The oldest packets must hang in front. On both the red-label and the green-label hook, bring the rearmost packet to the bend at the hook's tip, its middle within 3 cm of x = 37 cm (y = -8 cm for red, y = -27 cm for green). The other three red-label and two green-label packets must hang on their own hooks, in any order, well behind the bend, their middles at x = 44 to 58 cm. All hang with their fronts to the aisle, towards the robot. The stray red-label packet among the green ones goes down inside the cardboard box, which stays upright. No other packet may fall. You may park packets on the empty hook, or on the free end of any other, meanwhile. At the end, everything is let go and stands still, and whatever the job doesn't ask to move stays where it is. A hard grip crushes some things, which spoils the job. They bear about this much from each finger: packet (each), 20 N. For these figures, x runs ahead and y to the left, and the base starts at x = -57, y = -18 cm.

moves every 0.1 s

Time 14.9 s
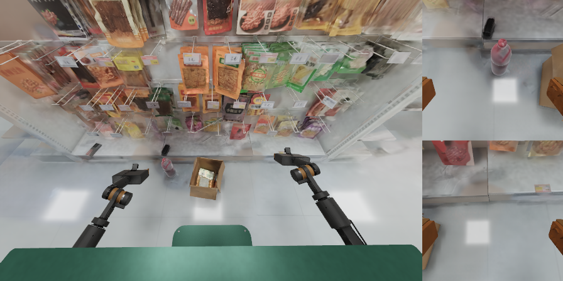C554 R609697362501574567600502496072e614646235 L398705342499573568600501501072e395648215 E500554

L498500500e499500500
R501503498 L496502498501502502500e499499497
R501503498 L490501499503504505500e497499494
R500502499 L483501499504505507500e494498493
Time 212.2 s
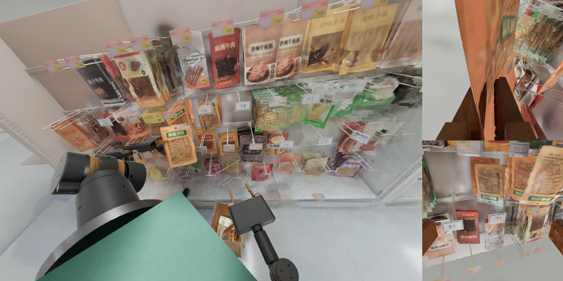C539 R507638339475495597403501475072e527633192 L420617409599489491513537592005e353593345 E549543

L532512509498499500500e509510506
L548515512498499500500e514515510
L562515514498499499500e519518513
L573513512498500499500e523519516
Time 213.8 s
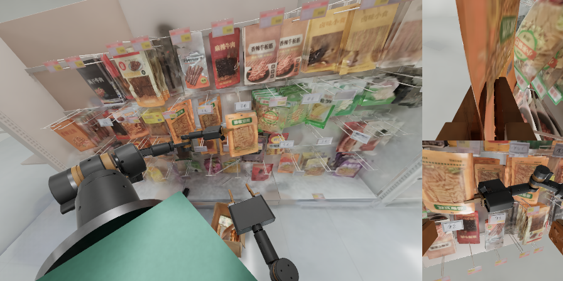C539 R507638339475495597403501475072e527633192 L512614414599490491512536592005e385608368 E549543

hold
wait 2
L500488503
L501476505
L500481504
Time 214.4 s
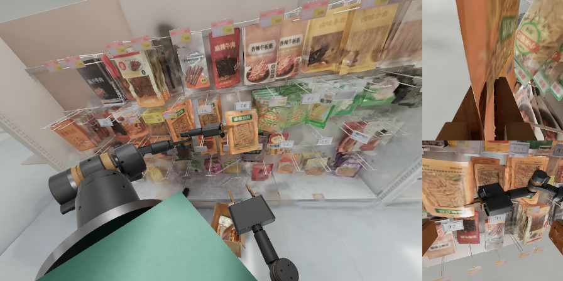C539 R507638339475495597403501475072e527633192 L513609415599490491512537592005e385606369 E549543

L499490502
L500493502
L500493502
L500492504
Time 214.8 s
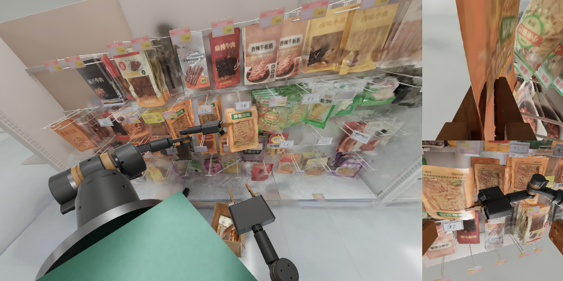C539 R507638339475495597403501475072e527633192 L513606415599490491512537592005e384604370 E549543

L500489506
L501490508
L501493510
L500497508
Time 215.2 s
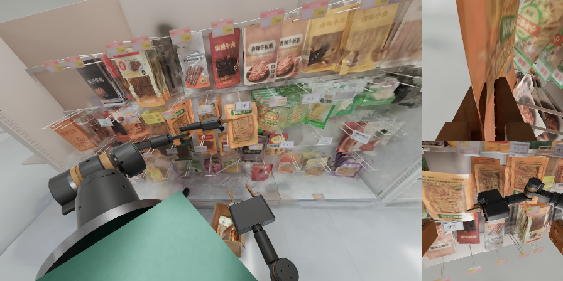C539 R507638339475495597403501475072e527633192 L513602419599490491512537592005e385602372 E549543

L500500505
L500501504
L500501502
L500502501
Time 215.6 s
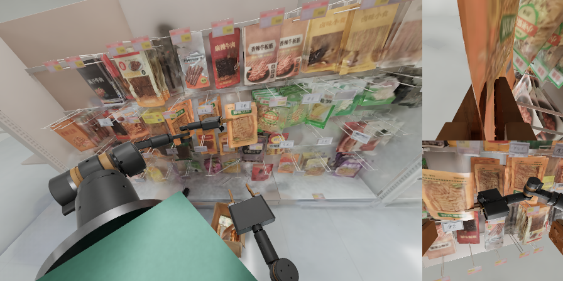C539 R507638339475495597403501475072e527633192 L513602420599490491512537592005e386602373 E549543

L500503501
L500503500
L500502500
L500502500
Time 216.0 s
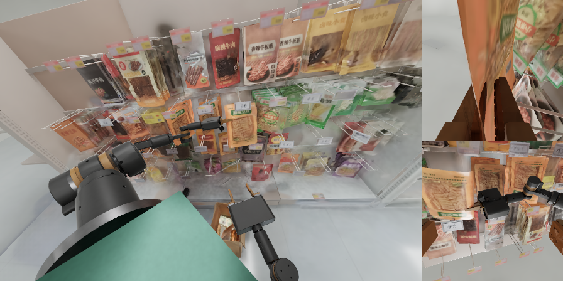C539 R507638339475495597403501475072e527633192 L513603421599490491512537592005e386602373 E549543

L500503500
L500502500
L500502500
L500502500
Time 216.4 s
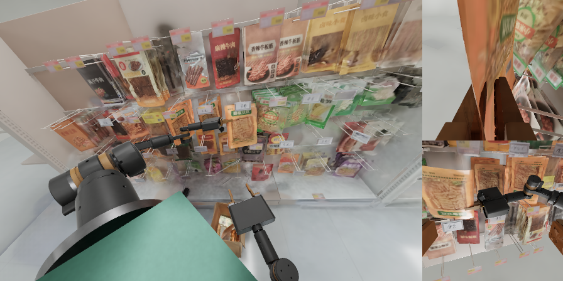C539 R507638339475495597403501475072e527633192 L513604421599490491512537592005e387602373 E549543

L500503500
L499503500
hold
L500500501500495502500
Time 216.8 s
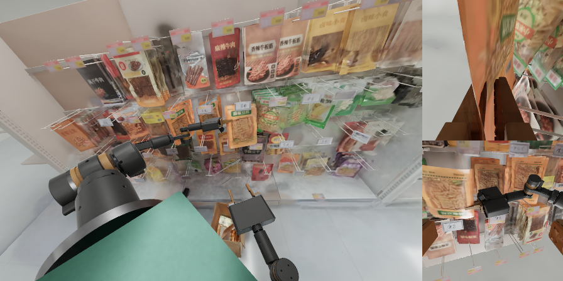C539 R507638339475495597403501475072e527633192 L513605421599490493510537593005e386603372 E549543

L501498502501489505500
L500500499500494503500
L499502499
hold
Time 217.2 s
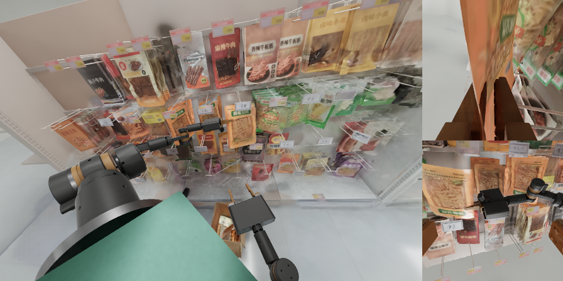C539 R507638339475495597403501475072e527633192 L513605421600493501502537593005e383604369 E549543

hold
hold
L500501501500497501500
L501502502500494502500
L501503506501495502500
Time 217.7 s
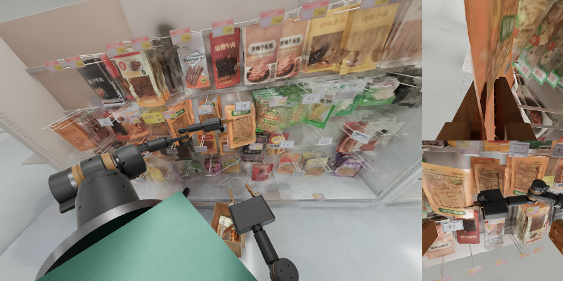C539 R507638339475495597403501475072e527633192 L513605422600495505497536593005e382604369 E549543

L501502511501497501500
L501501514501497501500
L501501514502498501500
L501501514502498501500
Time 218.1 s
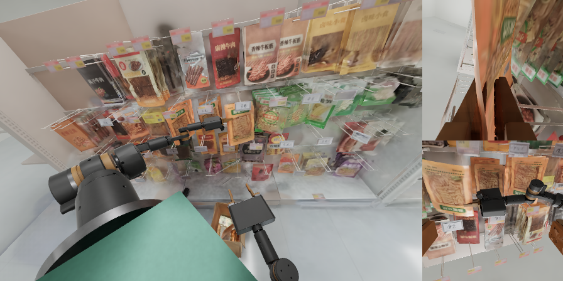C539 R507638339475495597403501475072e527633192 L514606428600497509492534594005e384604370 E549543

L501500508
L501501508503499500500
L501502512506498500500
L501502514507498500500
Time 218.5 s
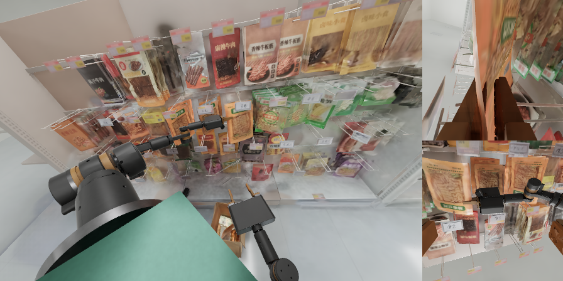C539 R507638339475495597403501475072e527633192 L514607433599497512489528595005e386605370 E549543

L501502514507498500500
L501501511505498499500
L501502510505495500500
L502502511507491501500
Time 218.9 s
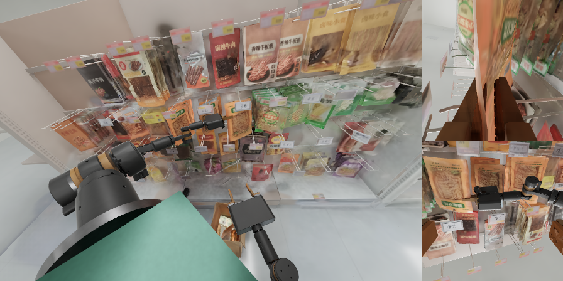C539 R507638339475495597403501475072e527633192 L515608438598496518483519597005e389608370 E549543

L503502512507491501500
L502503513507493501500
L502502513507494500500
L502502510505495500500
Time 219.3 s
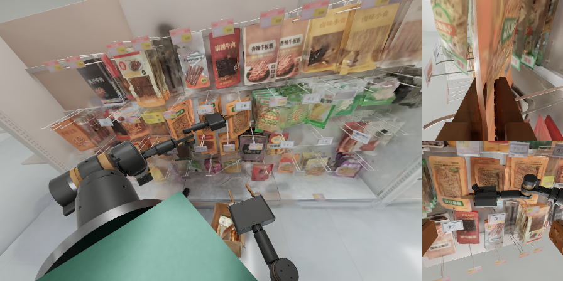C539 R507638339475495597403501475072e527633192 L516609443596495528473508596005e393614367 E549543

L502502510505495499500
L502502512507494499500
L502502512506494500500
L503501512503493500500
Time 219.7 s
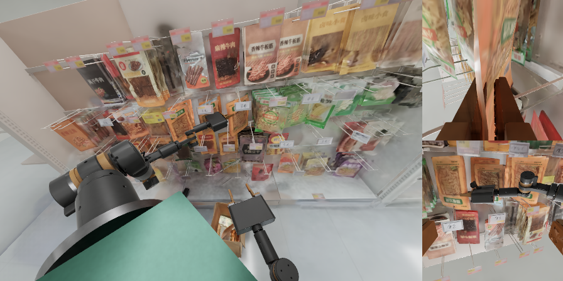C539 R507638339475495597403501475072e527633192 L517610448593492536464500593005e398619364 E549543

L503501514501491499500
L503501512501491499500
L503501513500491500500
L503501513500491500500
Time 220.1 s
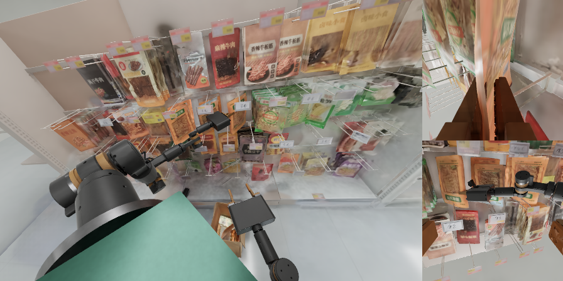C539 R507638339475495597403501475072e527633192 L518611454587491548451498587005e404624361 E549543

L502500510500493499500
L502500507499497499500
L501500507
L500500504500500500516
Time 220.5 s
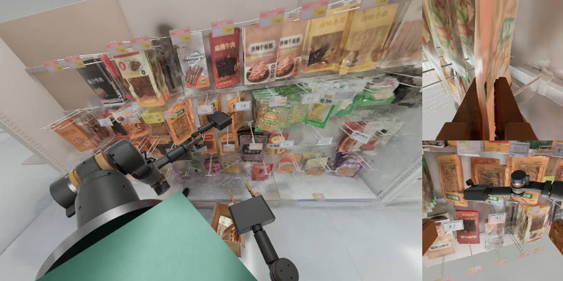C539 R507638339475495597403501475072e527633192 L519611456585491552447500585005e408626359 E549543

L500500502500500500516
L500501501500500500509
hold
hold
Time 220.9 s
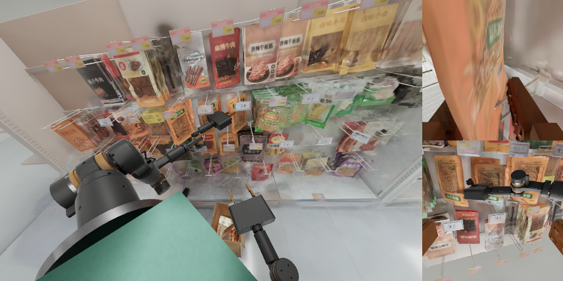C539 R507638339475495597403501475072e527633192 L519611457585491553447500585020e409626359 E549543

hold
L495499505500493500509
L491499510500486500509
L495499505500491500500
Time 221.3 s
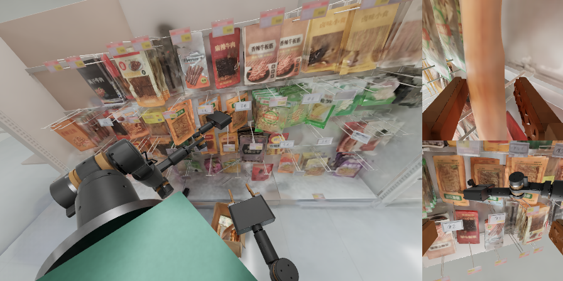C539 R507638339475495597403501475072e527633192 L516610460579491561439499579029e411629356 E549543

L496499506500490500509
L492499511500486500509
L495499506500491499500
L496499505500491499509
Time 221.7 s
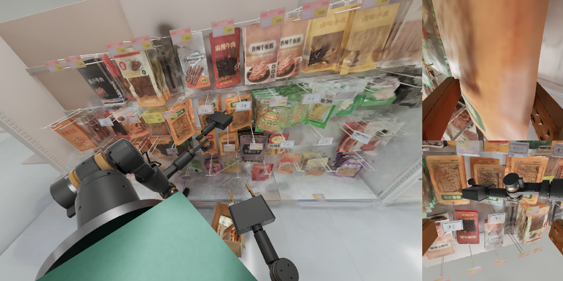C539 R507638339474495597403501474072e527633192 L513611464567491574426499567041e421635348 E549543

L492499510500486499509
L495499506499491499500
L497500496
L494501490
